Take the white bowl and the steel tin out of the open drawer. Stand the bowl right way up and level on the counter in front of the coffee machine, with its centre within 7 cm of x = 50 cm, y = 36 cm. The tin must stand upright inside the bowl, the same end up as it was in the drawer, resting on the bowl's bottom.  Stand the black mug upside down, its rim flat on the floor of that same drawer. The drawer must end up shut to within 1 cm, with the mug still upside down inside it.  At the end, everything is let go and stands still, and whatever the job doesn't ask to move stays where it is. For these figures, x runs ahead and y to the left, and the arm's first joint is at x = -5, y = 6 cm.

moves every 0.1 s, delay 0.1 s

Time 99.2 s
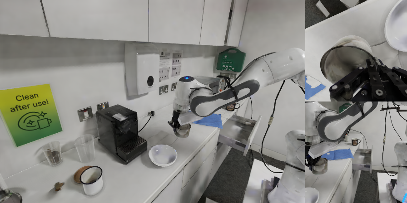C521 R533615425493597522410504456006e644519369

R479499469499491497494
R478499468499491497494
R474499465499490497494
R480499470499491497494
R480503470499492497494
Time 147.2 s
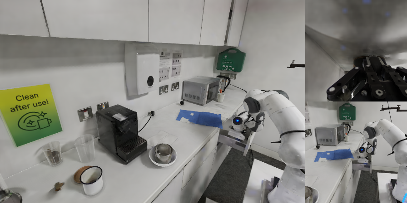C521 R719694542551567554427500569018e667571438

R496504499499497500490
R496504499498497500490
R496503499
R495503499
R495503499
R495503499498497500490
R497503499498497500522
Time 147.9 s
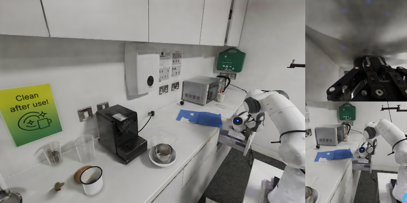C521 R719694543550567554427500568018e668571438

R499502499498498500522
R499502499499498500522
R500499500499498499513
R489478490499497499500
R478458479498497500500
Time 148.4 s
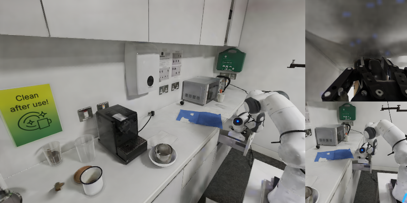C521 R719696542550568554427500568040e668570438

R474441472493493502500
R474428466488489505500e495428464
R482434466486489505500e505432463
R491443468486490505500
R494456469486490505500
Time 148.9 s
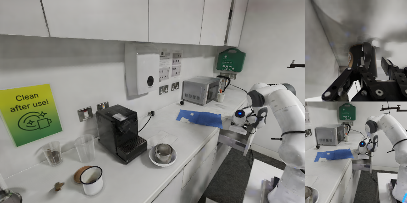C521 R713677539541575552420502560040e669557431

R494465471487490505500
R493466472486489506500
R495467473487490505500
R495462472485488505500
R494467473487489503500
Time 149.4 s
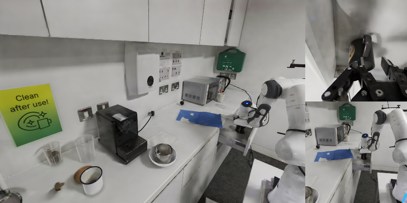C521 R712667536529584545414502551040e682545421

R500465464484487504500
R507465455481484505500
R515472448482485505487
R522479444485486505487
R524488442486487504491
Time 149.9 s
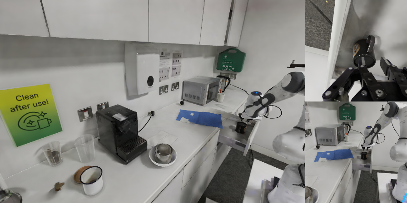C521 R719655527516592535408502539027e693538409

R514495451489490502500
R512497453490491502492
R513498453489491502492
R517497449489491503493
R514496456491492502500
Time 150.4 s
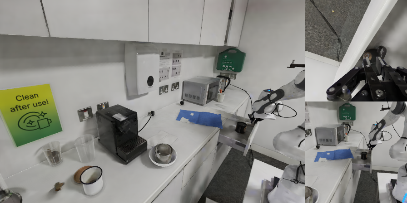C521 R729654515509596526405501530019e700534400

R513505457494492505491
R511515458496492507491
R511522457497492509493e510498485
R506534467502493511495e520506490
R498541479507495513495
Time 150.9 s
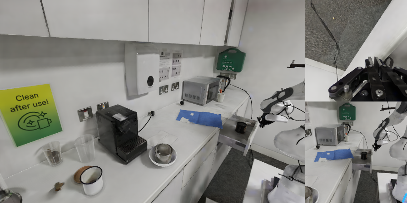C521 R738657503499597525403493524008e706535394

R491544488509496513500
R489535492507497510500
R489531495507497508495
R489525496506497507495
R488522496506497506500
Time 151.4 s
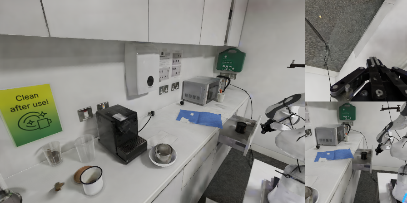C521 R738670501487593535405478521000e717542392

R489520495505497506500
R489518494504497505500
R490516494503497504500
R490514494503497503500
R490513495502497503500
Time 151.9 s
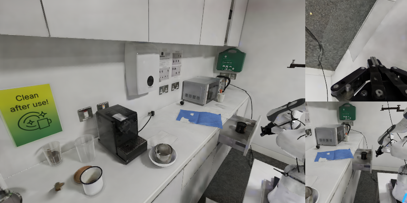C521 R738676501481590540406472519000e724548389

R490513495502497503500
R490512495502497503500
R490509496501498502500
R491507496
R491505496
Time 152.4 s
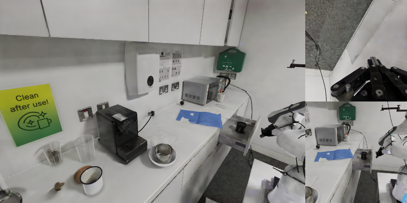C521 R738678501479588542407468519000e727551388

R491503496
R491503495500497500500
R491503495500497500500
R491504495
R493503495
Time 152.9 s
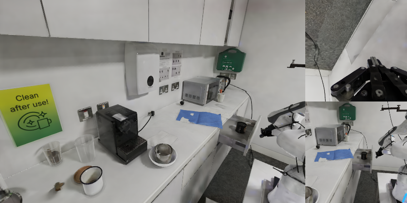C521 R737679501477588543407468517000e727551388

R495502496
R497501497
R499499499
hold
R501498499
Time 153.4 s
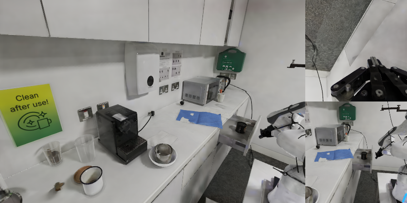C521 R735680500477588542407467516000e727551388

hold
hold
hold
hold
hold
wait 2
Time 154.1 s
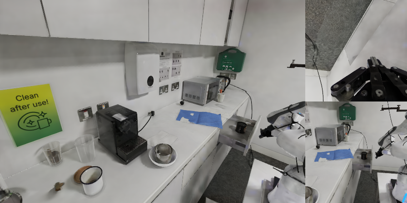C521 R735679500477588542407468516000e727551388

hold
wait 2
R493502508503500504500
R484502515507500508500
R475502524509500510500
R469503531512500512500
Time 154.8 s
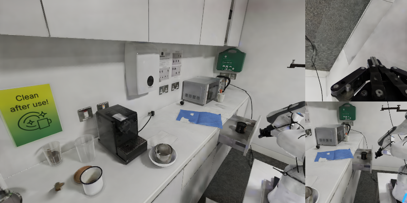C521 R732679502474586544408465516000e728552389

R468503536511500510500
R467503540509500509500
R472501538508500507500
R466499543507500507500
R461499547507500506500
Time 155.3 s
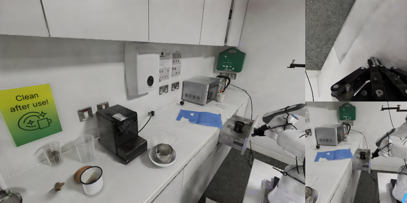C521 R722680509469581550410458513000e730558391

R465500543506501506500
R463500545506501506500
R462500546505502506500
R468500541504502506500
R466500542504502506500
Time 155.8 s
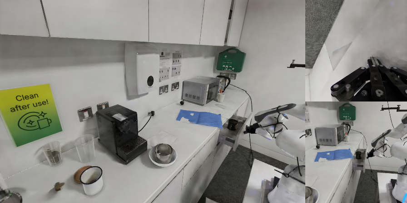C521 R711680521466578553411455510000e729562399

R465501544504502506500
R470501539504502506500
R468501541504502506500
R466502543504503506500
R470502539504503506500
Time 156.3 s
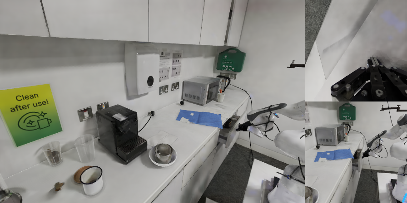C521 R700680531463575554413452508000e726566406

R469502540503503506500
R471502538503503505500
R474502536503503505500
R477502532502503504500
R481503529502503504500
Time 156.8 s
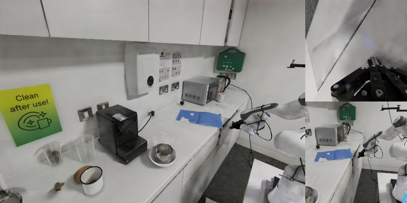C521 R690680540461573556414450506000e722570413

R486503525501503504500
R491503520501503503500
R493503518501503503500
R494503517501503503500
R494503518501503503500
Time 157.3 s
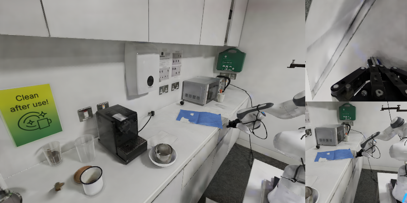C521 R686680544461573557414449506000e720572417

R493503519501503503500
R492503519501503503500
R491503519501503503500
R491502519501503503500
R490502518501503503500
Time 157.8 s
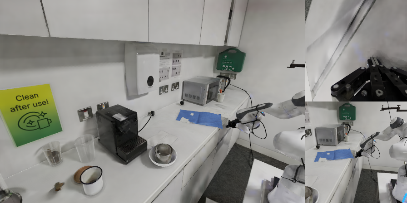C521 R686680545462573557414449506000e720572417

R490502518501502503500
R490501517501502504500
R489501517501502504500
R489501517501502504500
R489501517501502504500
R489501517501502504500
R500500506501502504500
R510499495501502504500
R520498484501502504500
R520499483501502504500
R525494475501501503534
R525489470501500502534
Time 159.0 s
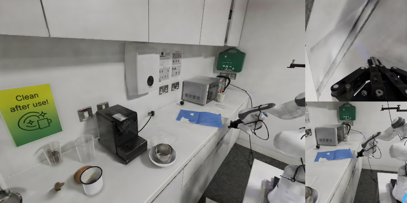C521 R691680541462572557415448509003e723571413

R525485466501499501530
R520485470501499501521
R517484472501499500540
R512484476501498500540
R510484479501498500540
